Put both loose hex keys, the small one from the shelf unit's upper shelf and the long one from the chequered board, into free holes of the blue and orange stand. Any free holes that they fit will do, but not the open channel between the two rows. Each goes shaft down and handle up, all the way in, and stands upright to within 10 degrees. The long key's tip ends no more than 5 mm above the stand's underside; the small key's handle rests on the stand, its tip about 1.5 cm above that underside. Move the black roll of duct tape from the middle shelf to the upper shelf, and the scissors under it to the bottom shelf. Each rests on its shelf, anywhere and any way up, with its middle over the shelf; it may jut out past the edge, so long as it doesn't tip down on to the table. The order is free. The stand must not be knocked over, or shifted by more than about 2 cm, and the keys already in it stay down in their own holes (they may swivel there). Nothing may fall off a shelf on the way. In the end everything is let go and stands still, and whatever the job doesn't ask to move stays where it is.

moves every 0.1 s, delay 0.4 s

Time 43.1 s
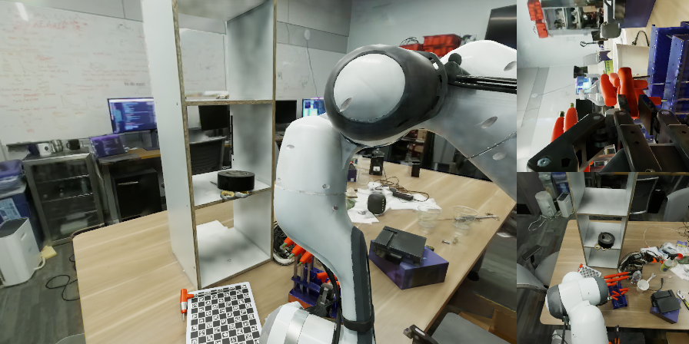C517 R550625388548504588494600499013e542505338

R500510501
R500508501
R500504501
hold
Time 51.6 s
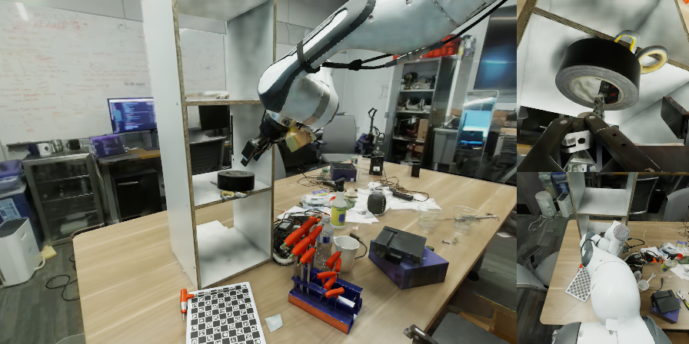C517 R492551435450579535448506415055e588465324

R495503500
R498500499
R500499497
R501498497
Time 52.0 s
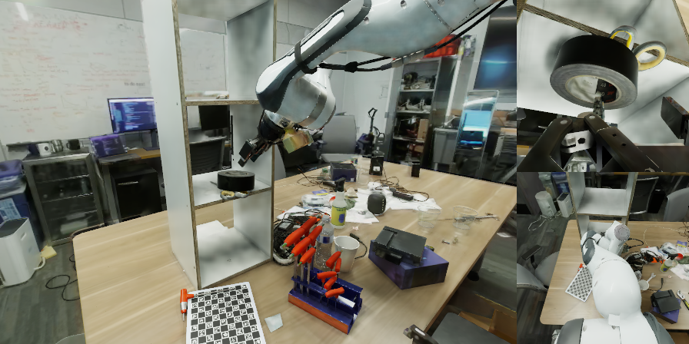C517 R489552436448579534448502415055e588465326

R501499497
R502499497
R502499497
R503499498
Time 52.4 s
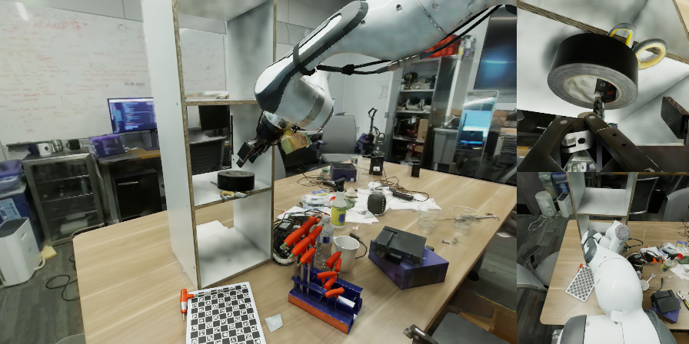C517 R488552437447578533448500415055e587466328

R503499498
R503499499
R503499499
R503500499
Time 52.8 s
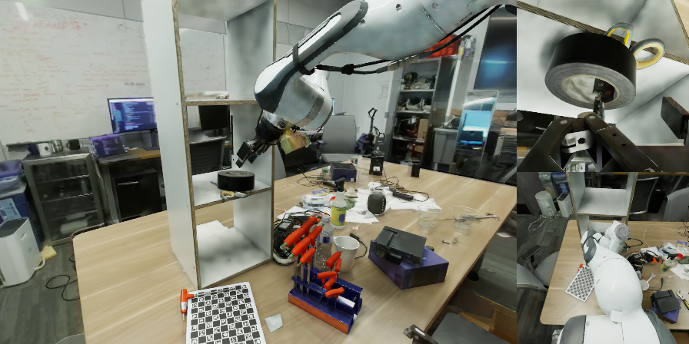C517 R488552436447578532448500415055e587466328

R503501499
R502501498
R502502498
R501502498
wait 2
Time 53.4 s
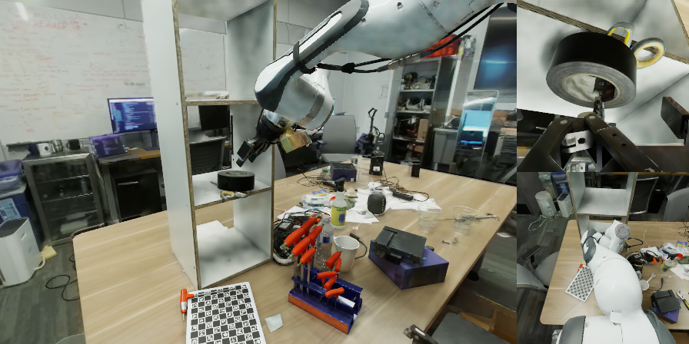C517 R488552436447579532448500415055e587466327

hold
hold
hold
R487506507499504504500
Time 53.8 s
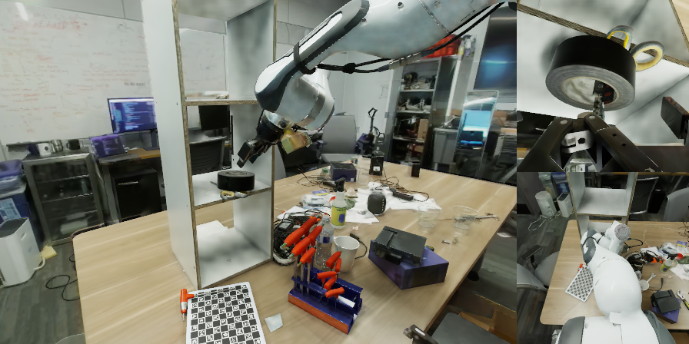C517 R489552436448579532448500415055e587466327

R475512513497507507500
R473513514497507508500
R464519520496508510500
R459522525496510511500
R458521527496510511500
R462525526497508510500
R468527524498506508500
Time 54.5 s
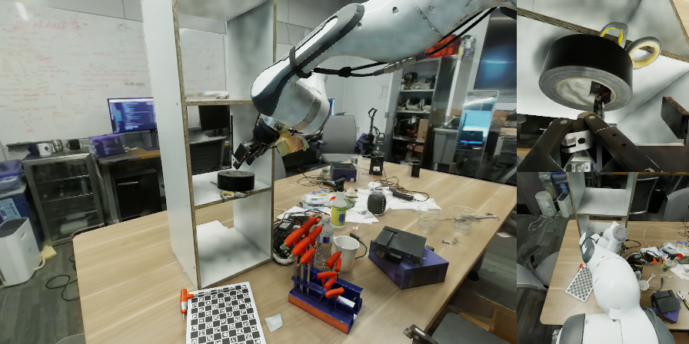C517 R485554436446578533445497417055e586467329

R475530523499505506500
R479531521499504504500
R484525516499502503500
R487520512
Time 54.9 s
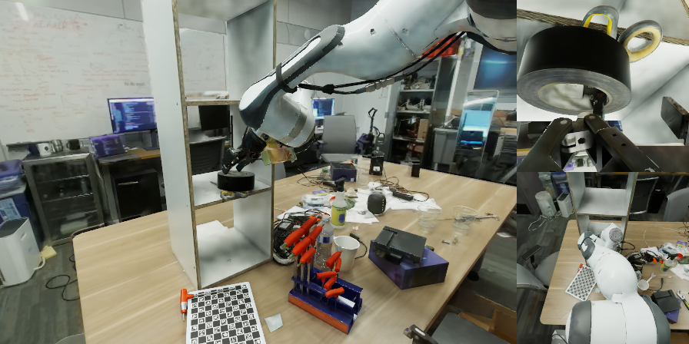C517 R476560439443575534439490421055e582472337

R490513510500501502460
R491509508500501501460
R491507507500501501460
R491507505500500501460
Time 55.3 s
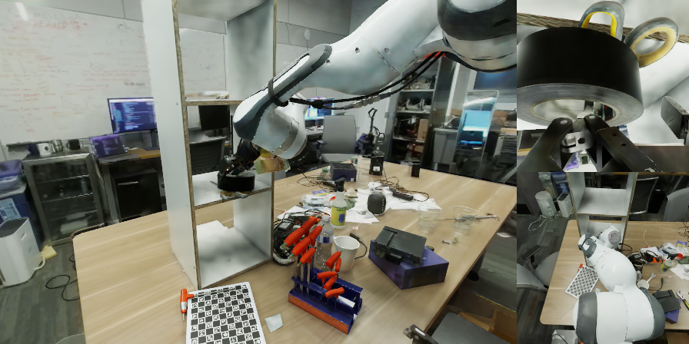C517 R472566442442573535437487423055e579476342

R492507505500500501464
R496508504499501501469
R497508503499500500469
R498508501499500500469
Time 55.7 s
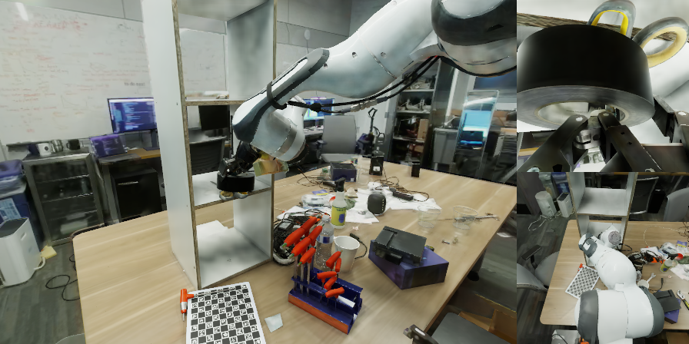C517 R472567443442573536437487423033e579478343

R499508501
R499508500
R500508499
R500508499
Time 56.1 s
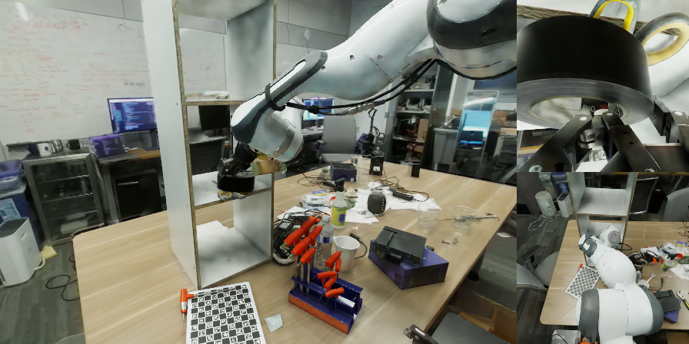C517 R470567444441572536437487424030e578479344

R500498499
R501488499
R507477495
R514467490
R522461486
R530456481
R528463482
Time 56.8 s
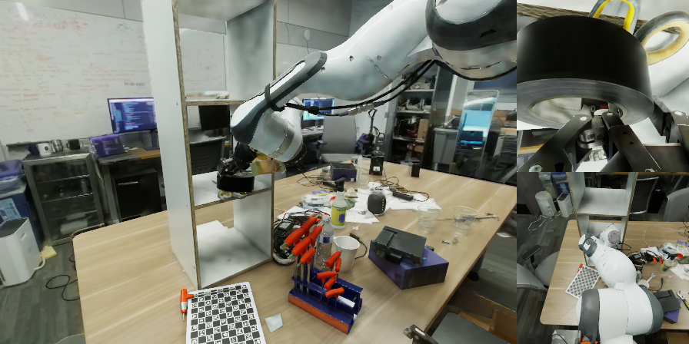C517 R470567445441572536437487424030e578479344

R523472483
R517480486
R512485488
R510486490
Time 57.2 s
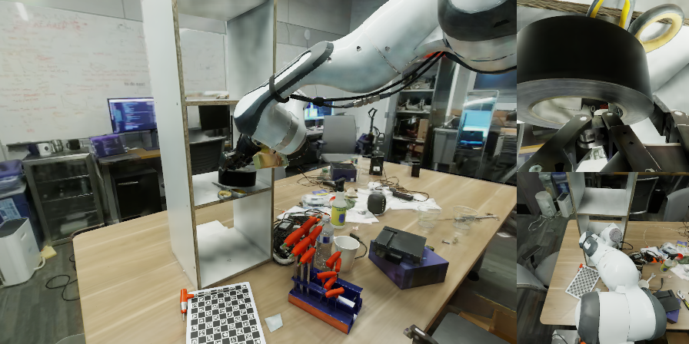C517 R472561444441572536436485424030e581476342

R509485493
R506486496
R504489498
R501495499
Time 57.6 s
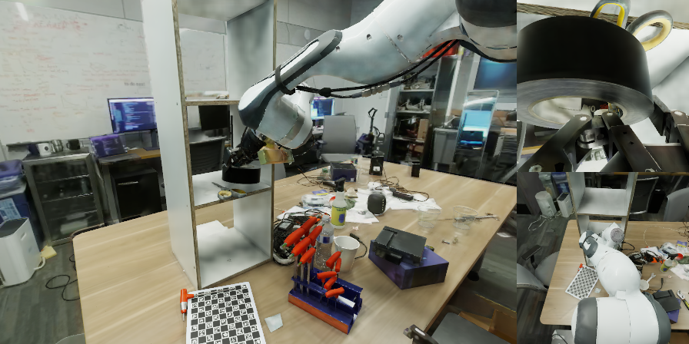C517 R476559441441573535436485424030e583473339

hold
R498502501
R498502502
R498501503
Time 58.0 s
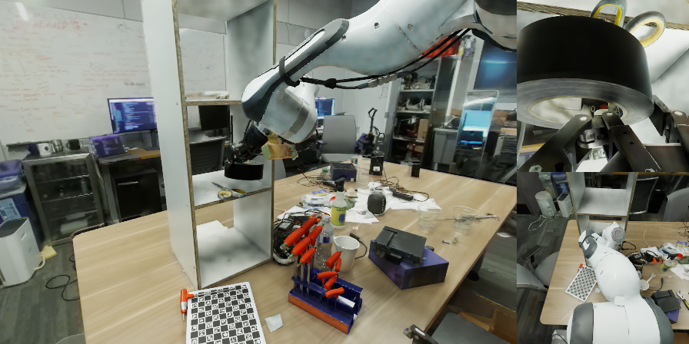C517 R478555440441573535437486424030e584471335

R498501503
R498501503
R498501503
R498501503
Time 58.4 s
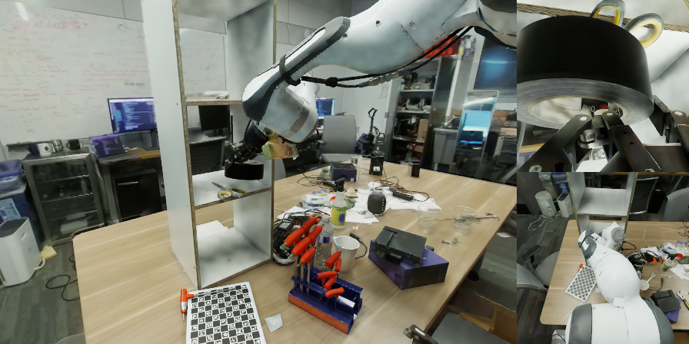C517 R478555439442573535437487423030e584470334

R502488493
R506475483500502500490
R512456470500502498490
R519443457500503497490
R525434448500504496490
R524451456499504496490
R527452456499504495490
R529452457499505495490
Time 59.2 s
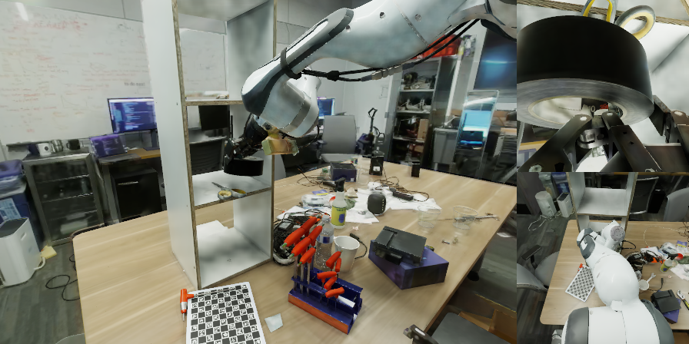C517 R478549437441572535437486423030e585468330

R530445457500505495490
R529435459502505496490
R527429461503505496490
R521426472505504496490
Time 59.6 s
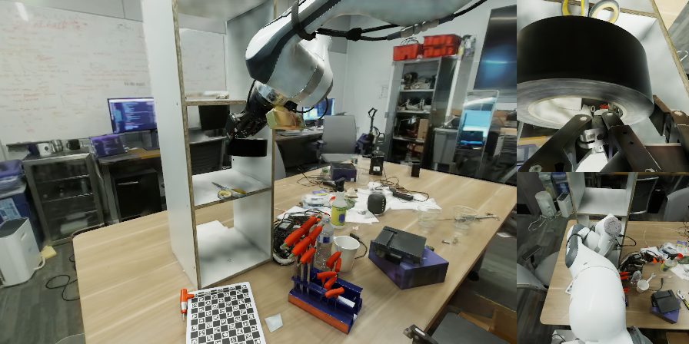C517 R481532425443574536437488423030e588461313

R514424483507502496490
R501428506507499499490
R489433526507497502490
R482451541505496503490
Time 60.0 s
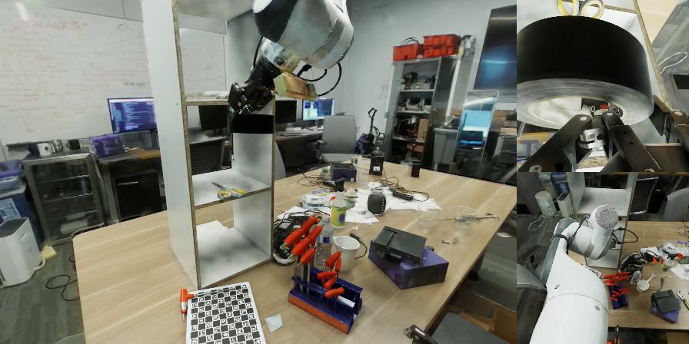C517 R485513414445574538436492424030e591459297

R478467549503495503490
R474479553501494503490
R479487544501495502490
R477491544500495501490
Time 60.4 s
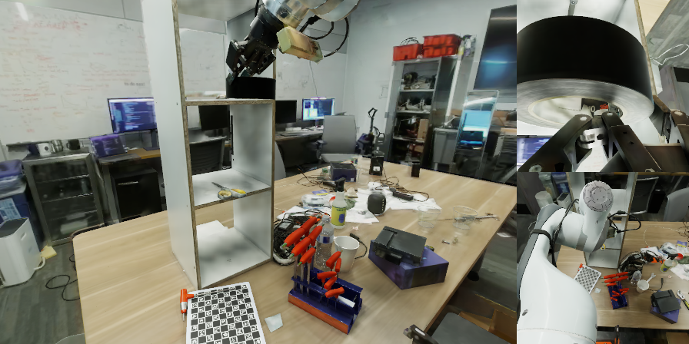C517 R485492412444571543438498422030e592459291

R474493543501494499490
R473494540501495499490
R470498543500495498490
R470503543499496497490
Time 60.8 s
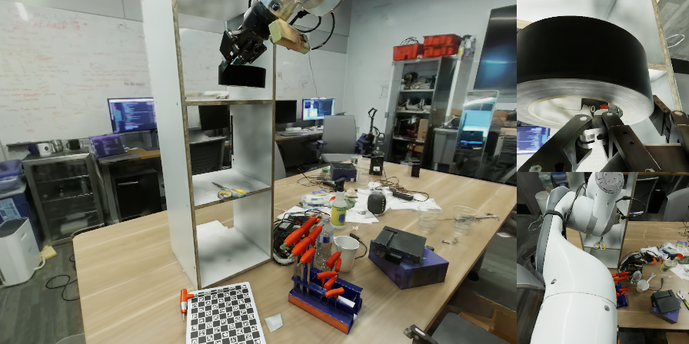C517 R479486423439568541442497419030e590460304

R472505540499497497490
R476510534
R481514528
R486515521
